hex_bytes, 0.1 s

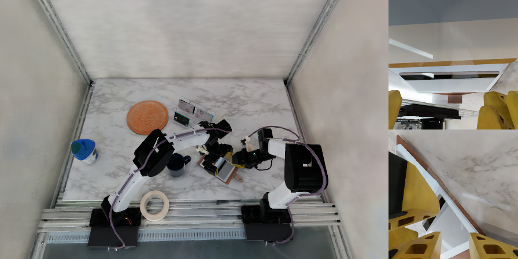R 204 945 388, -68 73 3, 73 68 -2, 23. L 151 942 377, 41 86 -31, 62 -2 78, 92. Camera 970, 2 86 51, 100 -2 0

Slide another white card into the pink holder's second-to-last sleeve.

800800800800800800BE17FA7F87FC7FF7EF7F7000
